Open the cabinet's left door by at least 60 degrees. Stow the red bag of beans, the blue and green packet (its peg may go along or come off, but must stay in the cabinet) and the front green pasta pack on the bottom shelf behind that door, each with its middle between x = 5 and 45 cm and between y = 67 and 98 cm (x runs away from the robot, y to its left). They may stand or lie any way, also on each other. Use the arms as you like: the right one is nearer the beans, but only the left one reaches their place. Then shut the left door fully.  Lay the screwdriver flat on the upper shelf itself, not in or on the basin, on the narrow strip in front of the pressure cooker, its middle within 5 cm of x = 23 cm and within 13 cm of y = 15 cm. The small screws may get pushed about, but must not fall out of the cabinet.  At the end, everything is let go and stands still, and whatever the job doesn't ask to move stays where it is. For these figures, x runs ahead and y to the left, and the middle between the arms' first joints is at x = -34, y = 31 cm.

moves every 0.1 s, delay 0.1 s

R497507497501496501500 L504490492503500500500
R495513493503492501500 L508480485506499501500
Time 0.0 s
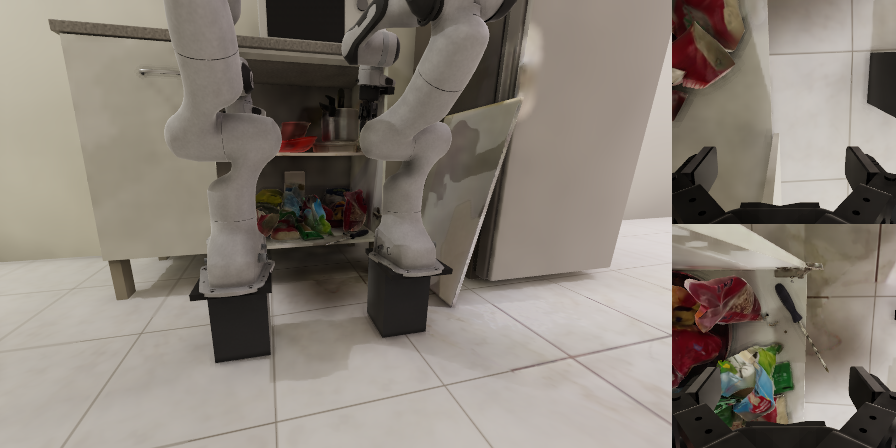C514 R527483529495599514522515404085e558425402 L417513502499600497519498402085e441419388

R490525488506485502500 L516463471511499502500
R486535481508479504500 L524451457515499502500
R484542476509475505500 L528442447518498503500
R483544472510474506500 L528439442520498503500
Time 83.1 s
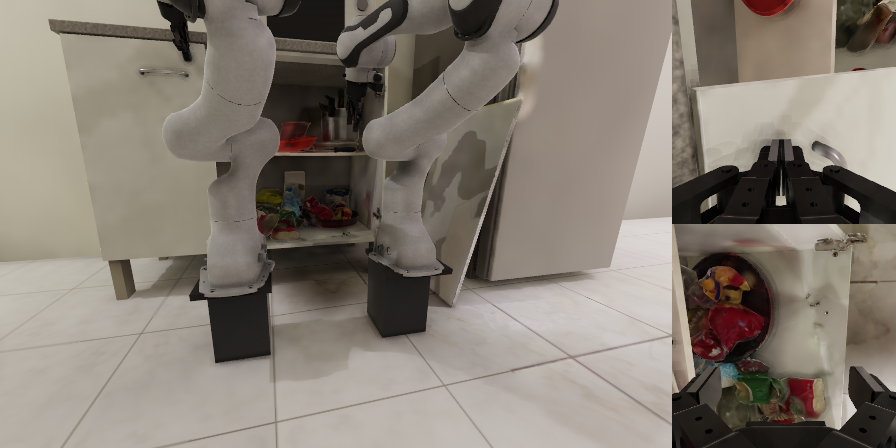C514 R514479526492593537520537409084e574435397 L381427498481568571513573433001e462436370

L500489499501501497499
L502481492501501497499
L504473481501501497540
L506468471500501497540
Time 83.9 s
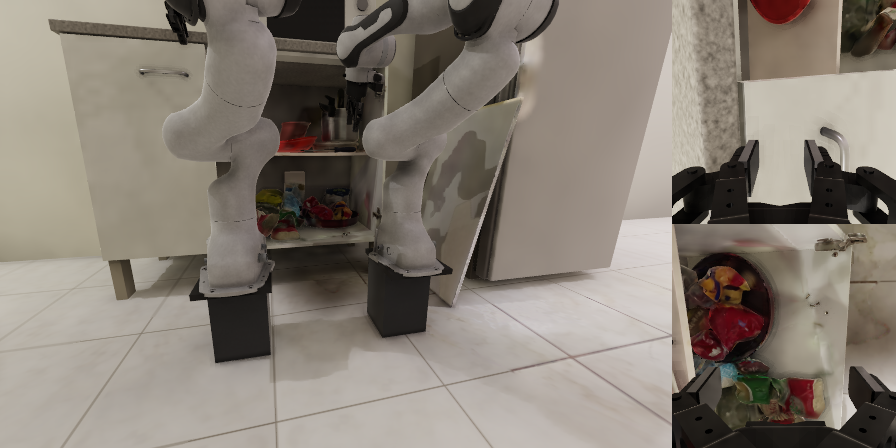C514 R514479526492593537520537409084e574435397 L384413489483566573514575435041e462437368

L501491480497500498540
L499498487497500499535
L498502491497500499526
L497504493497500499517
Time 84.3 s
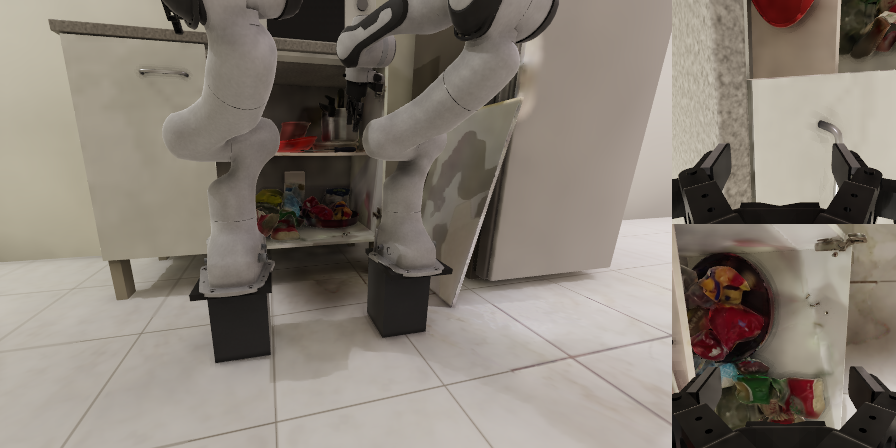C514 R514479526492593537520537409084e574435397 L385410485483566573514575436077e462438368

L497504493497500499508
L497503493497500499500
L497502494
L498500496
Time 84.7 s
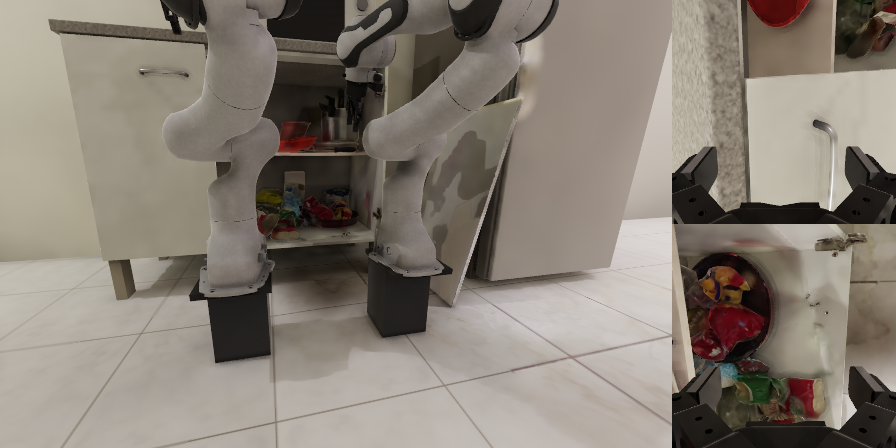C514 R514479526492593537520537409084e574435397 L385411484484567572514574434085e462438368

L498499498
hold
hold
hold
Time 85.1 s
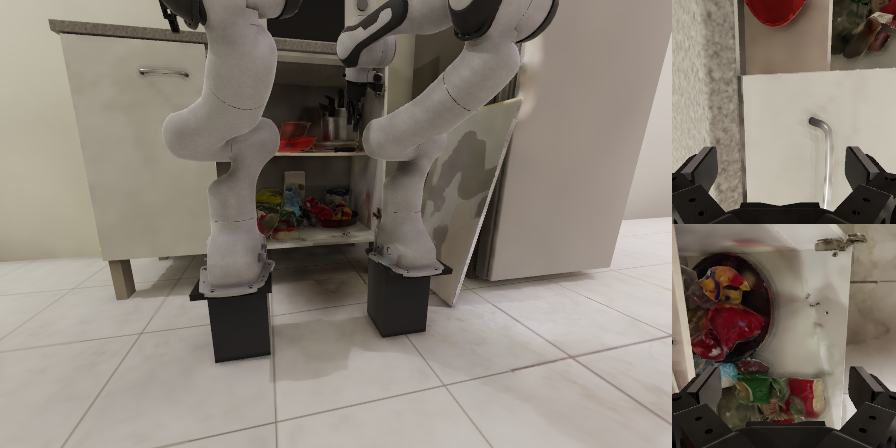C514 R514479526492593537520537409084e574435397 L385411483484568572514574434085e462438368

hold
hold
hold
hold
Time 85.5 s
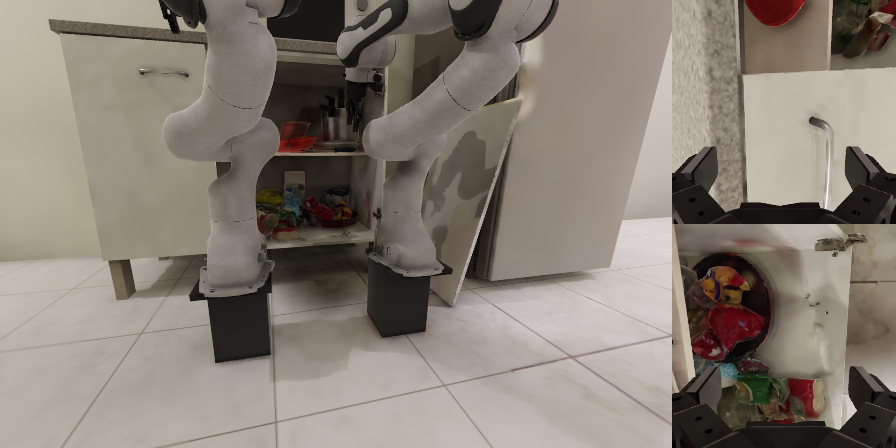C514 R514479526492593537520537409084e574435397 L384411484484568571515573434085e462438368

hold
hold
hold
hold
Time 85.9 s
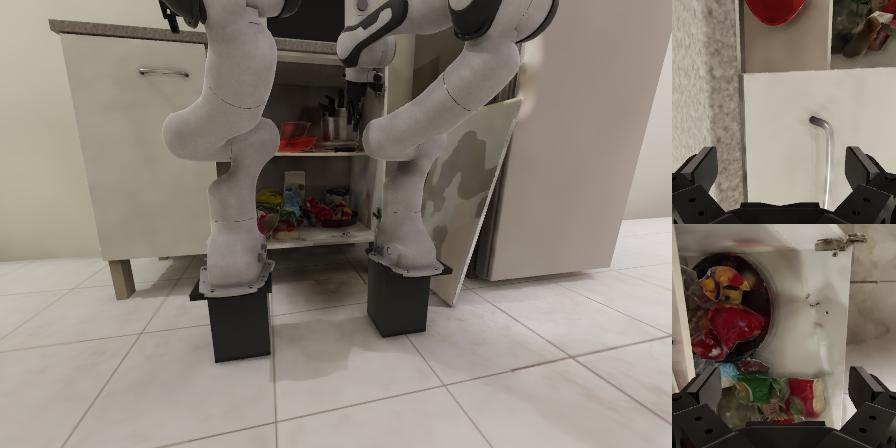C514 R514479526492593537520537409084e574435397 L384411483484568571515573434085e462438368

hold
hold
hold
hold
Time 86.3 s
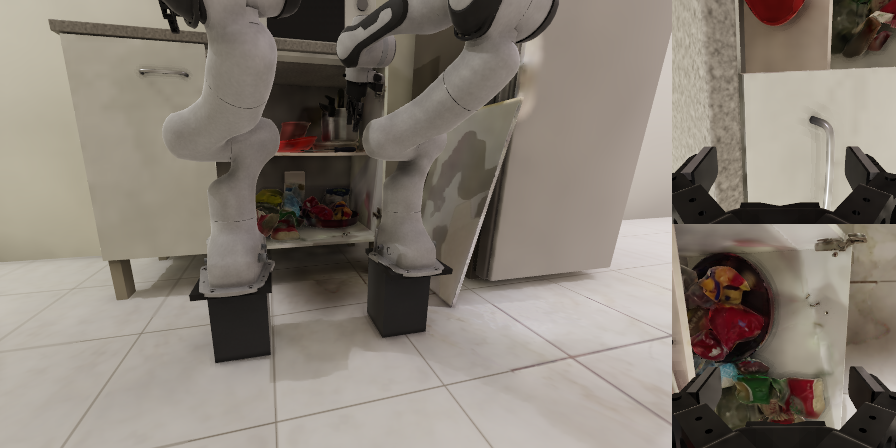C514 R514479526492593537520537409084e574435397 L384411483484568571515573434085e462438368

hold
hold
hold
hold
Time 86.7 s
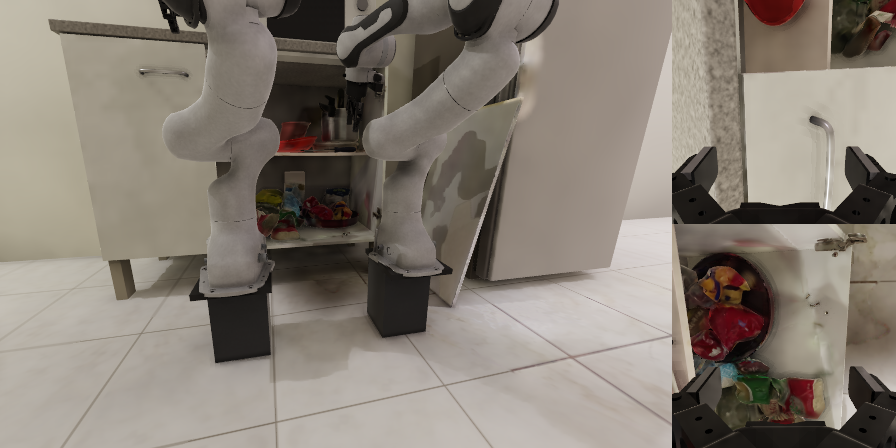C514 R514479526492593537520537409084e574435397 L384411483484568571514573434085e462438368

done
